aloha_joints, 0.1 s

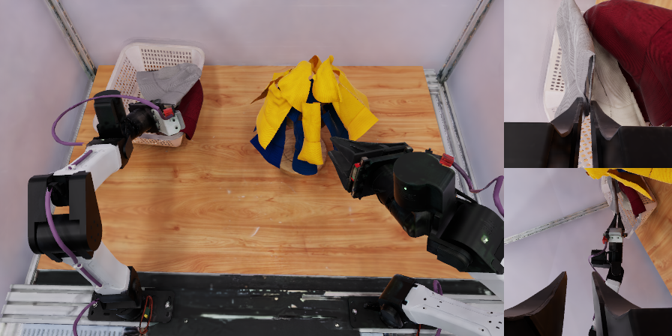R joints 51 46 71 -45 29 110, 207 -135 391, 89 34 -31, -35 6 -94, 25. L joints 4 96 55 16 33 78, 487 281 163, 80 -49 -34, -49 -22 -84, 8. Camera -161 -6 962, 50 3 -87, 3 -100 -2
[0.074, 1.672, 0.966, 0.278, 0.580, 1.365, 0.09, 0.894, 0.802, 1.234, -0.784, 0.506, 1.918, 0.29]

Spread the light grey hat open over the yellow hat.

[0.058, 1.529, 0.999, 0.203, 0.532, 1.202, 0.05, 0.894, 0.802, 1.234, -0.784, 0.506, 1.918, 0.30]
